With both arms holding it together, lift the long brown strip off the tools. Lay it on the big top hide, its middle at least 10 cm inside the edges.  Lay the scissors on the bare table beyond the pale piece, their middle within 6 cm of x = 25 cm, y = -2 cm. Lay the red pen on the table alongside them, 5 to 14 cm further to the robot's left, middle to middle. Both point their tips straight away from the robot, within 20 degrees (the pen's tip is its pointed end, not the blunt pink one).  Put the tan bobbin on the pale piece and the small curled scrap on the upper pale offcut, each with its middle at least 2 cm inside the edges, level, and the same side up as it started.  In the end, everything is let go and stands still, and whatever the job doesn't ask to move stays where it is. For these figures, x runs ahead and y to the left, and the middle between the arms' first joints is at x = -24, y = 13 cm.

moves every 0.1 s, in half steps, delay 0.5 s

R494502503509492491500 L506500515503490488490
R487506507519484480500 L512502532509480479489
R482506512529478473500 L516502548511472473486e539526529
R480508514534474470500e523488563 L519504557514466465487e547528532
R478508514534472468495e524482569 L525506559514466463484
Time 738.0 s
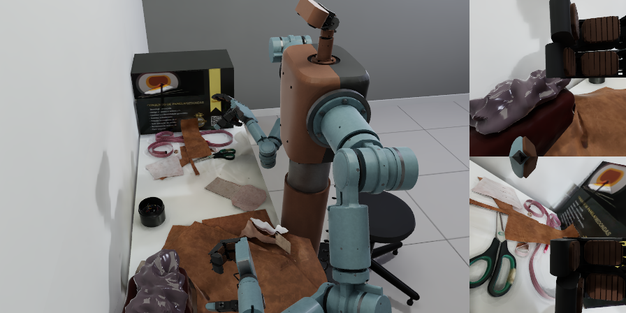C534 R480695611423564491511499401145e558689615 L487692402406534492491497600147e555680381

R480510518536472468495 L523502559514464463487
R478508515536472468500 L517502558514464467485
R478508515534474468500 L511502558514464469489
R476506515534472468495 L496504564515458476491
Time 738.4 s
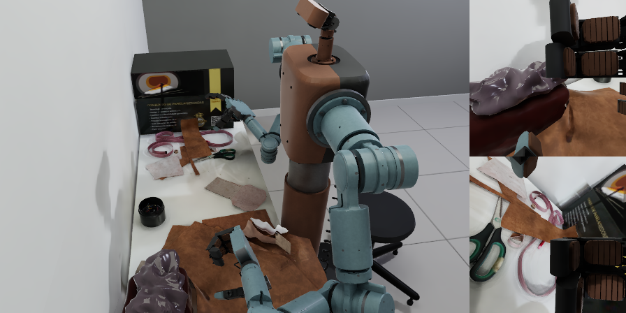C534 R476696613441581496532518407143e560687628 L491693412424559475465494593115e561685388

R476508515534472468495 L482506566516454484494
R476508515534472468500 L476506570518450488492
R478508515534472468500 L471506571517450490495
R476516515532474470495 L469508571519450490494
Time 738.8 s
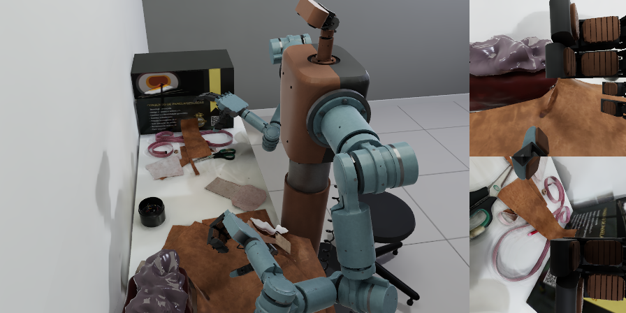C534 R471697615460591508554531421138e561682642 L495693423448578466442497581090e566690400

R472526517532476472495 L469506573519450490500
R470538519530476471495 L469504573520450488493
R470548519530476471500 L469504573520448488495
R467550520529478473500 L471504573520448488494
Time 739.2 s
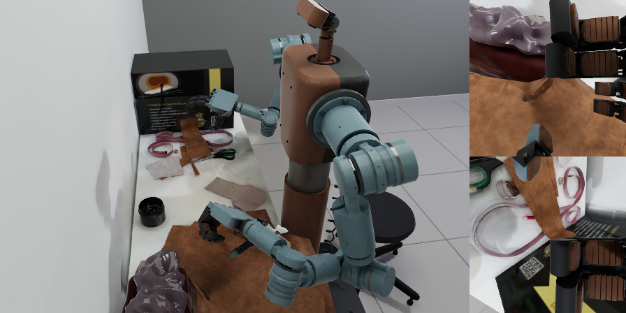C534 R466700618483594531580532449132e557672658 L488695439474588461413497549074e575690427

R465550520529478473500 L471504575522448488495e549404595
R472542517523482479495 L474500582525458489495e541436543
R476534513518486482495 L481506590525466489500
R487518509509494491500 L490506602535482494500
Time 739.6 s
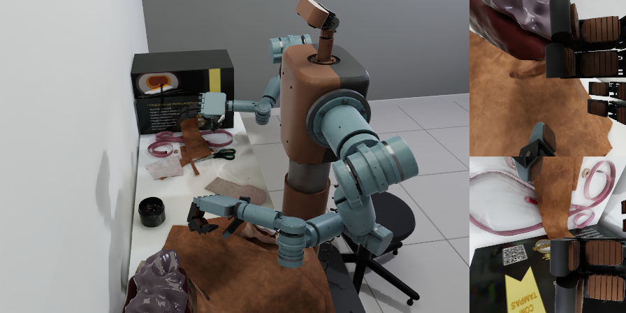C534 R461708621494587548592524470125e553664665 L482697452493593465401499517062e583681453

R494504501 L500506617545498497500
L506508618549504498500
L507508624550508500500e502562432
L508510622550508500500e482590395
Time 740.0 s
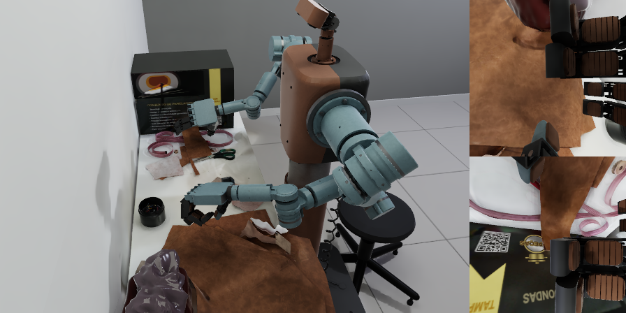C534 R455717625499576565599511488119e547660669 L477699468512598483402509483051e591667469

L508510620546510501500
L508508602538510501500
L505510577526508503500
L501500542514504504500
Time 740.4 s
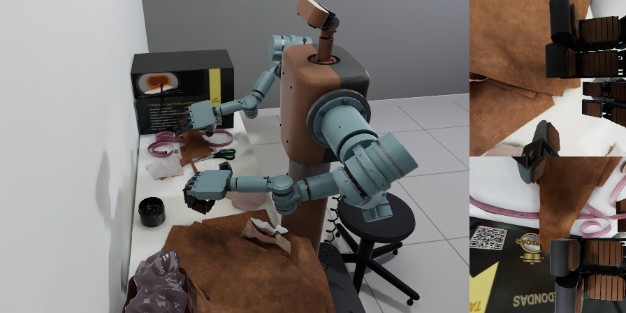C534 R454717625499576565599511488119e546660669 L478701494515597521402517488051e590671461

L499500510
L498496502
L498496502
L498494502
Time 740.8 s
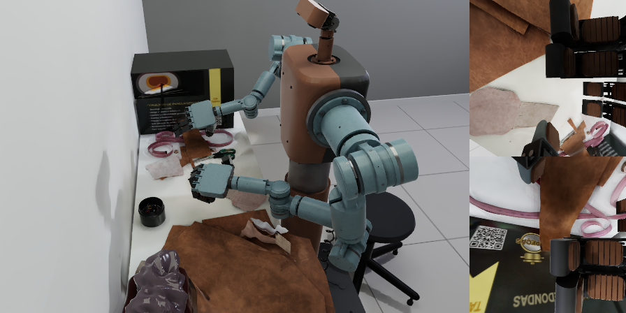C534 R454718625500576565599511488119e546660669 L480703517518584551402521500051e579687439

L500494502
hold
hold
R500516500
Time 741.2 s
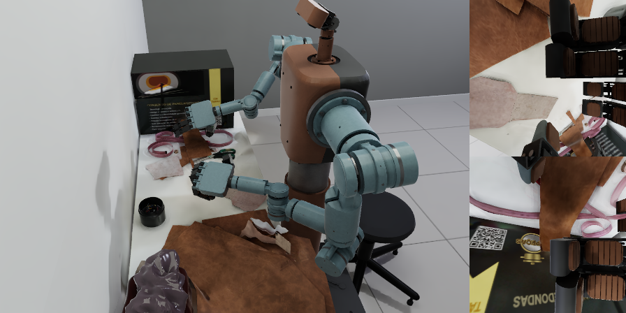C534 R454718625500576565599511488119e546660669 L480704518517585551402520500051e575688436

R498530500500498500500
R498538500
R498542502
R500532500502498500494
R500518500502498500494
R502510500500500500489
R506504501500500500491
R506502501500500500487
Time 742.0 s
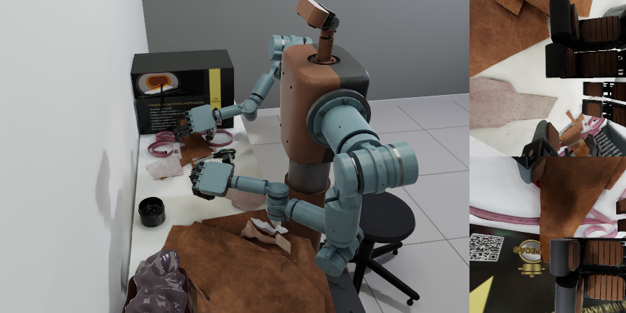C534 R454726626499576565599511488118e545662667 L480704518517585551402520500051e575688436

R504502500500500500491
R502502500500500500487
R500500500500500500489
R500500500500500498489
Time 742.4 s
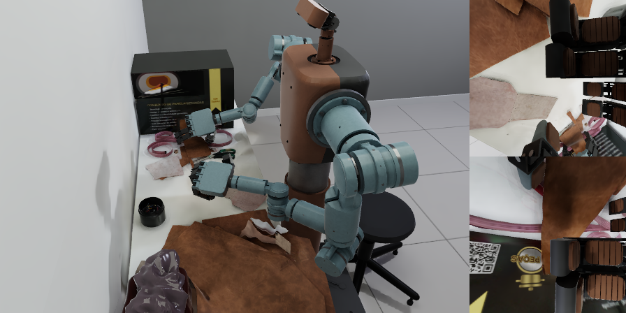C534 R454728625499576565599511489102e545663666 L480704518517585551402520500051e575688436

R500500500500500500493
R500496500500500500495 L494506503498500502500
R500492500 L489510505496502503500
R503482494 L485516508491502505500
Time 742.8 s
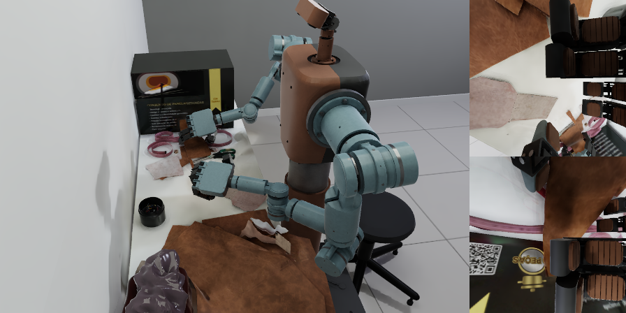C534 R454728625499576565599511489085e545663666 L480704518517585551402520500051e575688436

R505476493 L480520512489502505500
R521482472500508500500 L478520514489504505500
R534488452500512500500 L476520513489504505500
R547498427496516500500 L476522513487502505500
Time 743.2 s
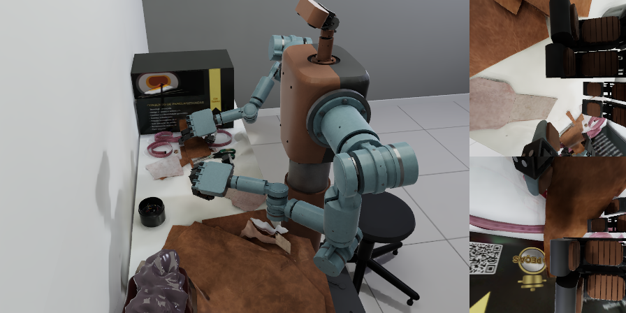C534 R455728625499576565599510489076e545663666 L478704519516585550402518500051e573688435

R552502420496518500500 L476520513489502507500
R555504414494518497500 L478520514489504507500
R554502418496518500500 L478522514487504507500
R554502416496518500500 L476520513489502505500
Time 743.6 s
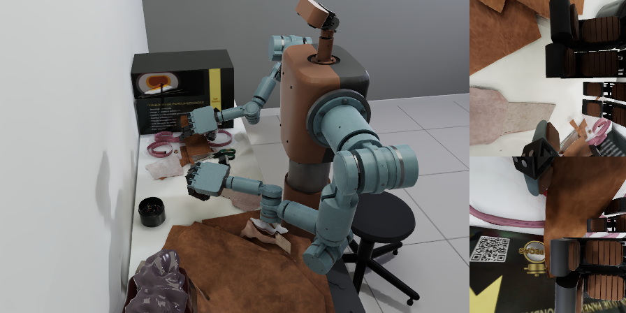C534 R458723620502575566598511485076e547667662 L474709521514590542401515501051e566687436

R552502420498516498500 L476520513489502505500
R545502429498514500500 L478520514489504505500
R535502440498512500500 L476520513489504505500
R518500468498506500500 L480518512491502505500
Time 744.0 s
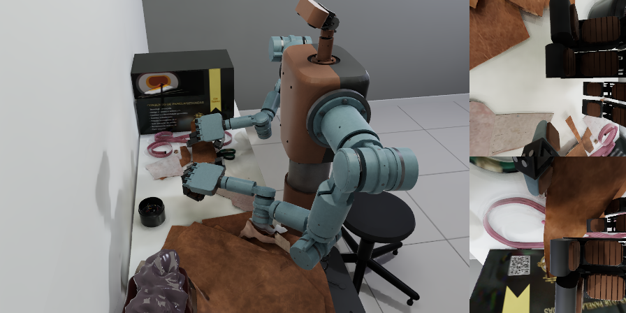C534 R469723604511576564595512470076e550680646 L470714524511593534401511502051e559686437

R505500491 L485514508491502505500
L491506505
hold
hold
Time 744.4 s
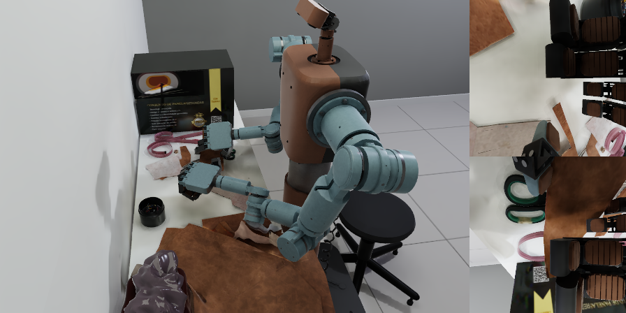C534 R479723589518576562591511459076e553687629 L464719528509596526400508504051e551682440

hold
hold
R500500500498500500500 L500496498498500502500
R500498500494500499500 L502490498496498503500
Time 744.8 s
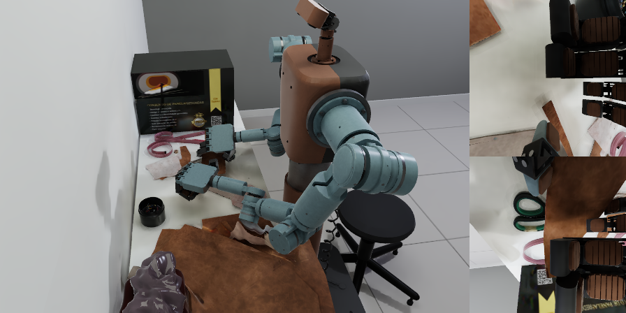C534 R480723588518577562591511459076e554688626 L463720529507597523400506505051e548681441

R500496500492500499500 L504486500494498503500
R500496500490500499500 L504486498492498503500
R500498500488500501500 L502482498492498503496
R500498500488500501500 L504482500492500503500
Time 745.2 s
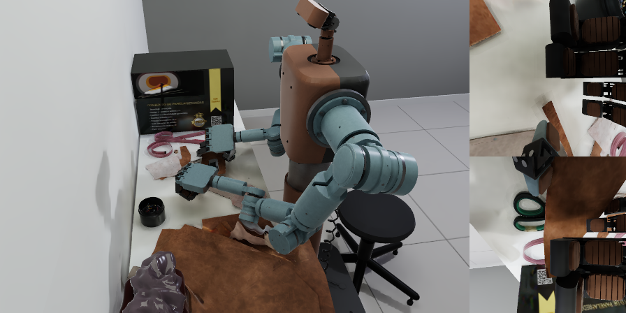C534 R480723588518577561591510459076e554688627 L463719528506598521400505504051e549681442

R502496500492500499500 L502484500494500503500
R500496500492500499500 L502488500496498503500
L502494500
hold
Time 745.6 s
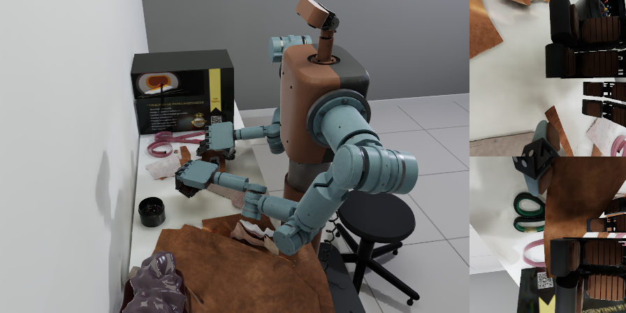C534 R480723588519581555591507458076e555687628 L463717527503599515400502503047e551681443

hold
hold
L499514512
L497526524
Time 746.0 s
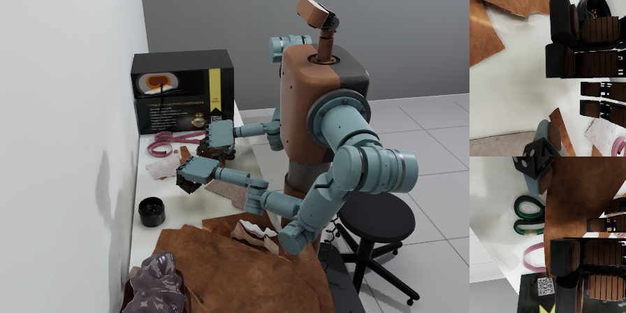C534 R480722588519584551591505458076e555687630 L464714528501599511400500502045e553682445

L495526522498500502491
L496526520500500502491
L496520514500500500494
L497514506498500500495
L500506504500500500491
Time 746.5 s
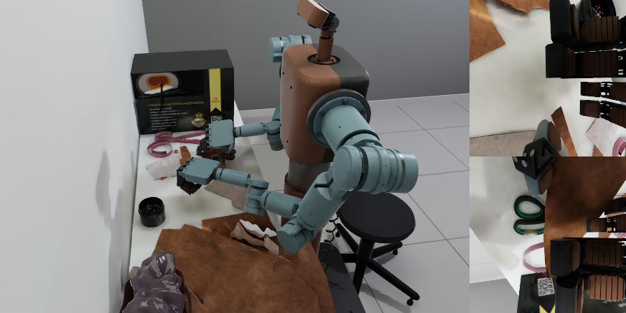C534 R480722588519584551591505458076e555687630 L463717530501599512400501502045e551680446

L500502500500500500494
L500502500500500500495
L500502500500500500495
L498502500498500500495
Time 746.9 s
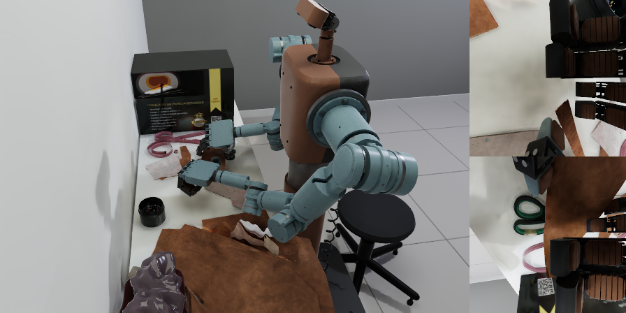C534 R480722588519584551591505458076e555687630 L463722533501599512400501502029e547677449

hold
L500502500
hold
hold
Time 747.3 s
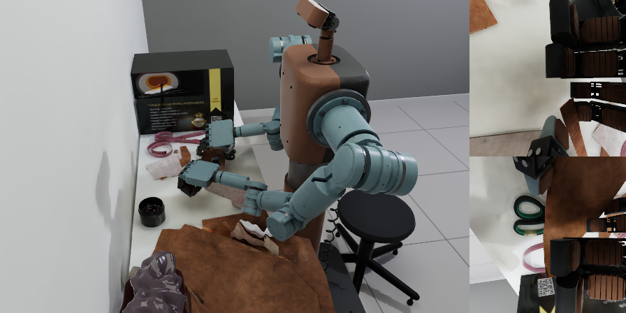C534 R480722588519584550591505458075e555687630 L463722533501599512400501502015e547676450

hold
hold
hold
hold
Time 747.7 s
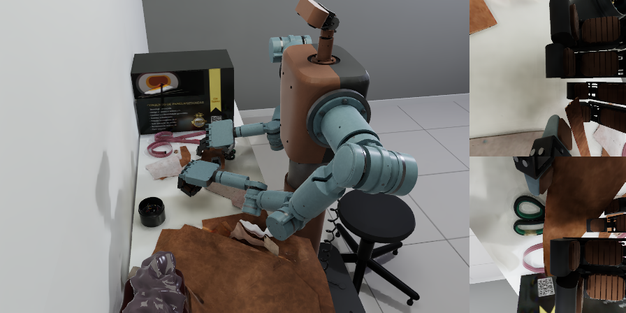C534 R480722588519584550591505458075e555687630 L463723533501599511400501502010e546676450

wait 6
L500500500500500500511
L500498502502500500511
L496494502502500500510
L494492501500500500506
L494492503500500500506
L496492503500500500505
L498494502
hold
hold
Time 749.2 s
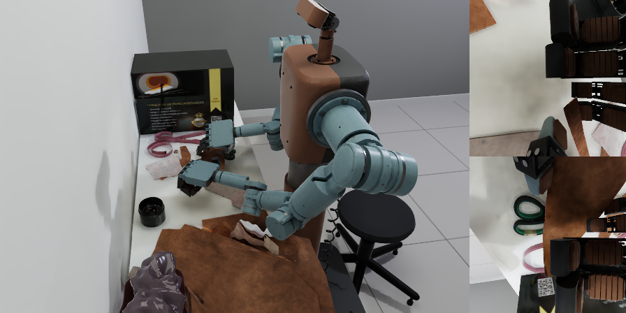C534 R480722588519584550591505458075e555687630 L462722533501599511400501502024e546676450

hold
L500500502500500500495
L500500502500500500495
hold
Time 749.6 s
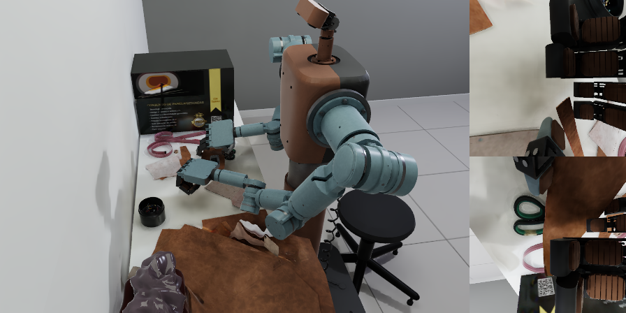C534 R480722588519584550591505458075e555687630 L462721534501599511400500502028e546676451

hold
hold
hold
hold
L500500500500500500494
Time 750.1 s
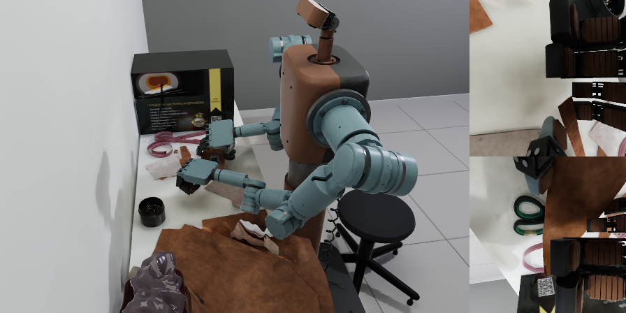C534 R480722588519584550591505458075e555687630 L462721534501599511400501502024e546676451

L500500500500500500494
hold
hold
hold
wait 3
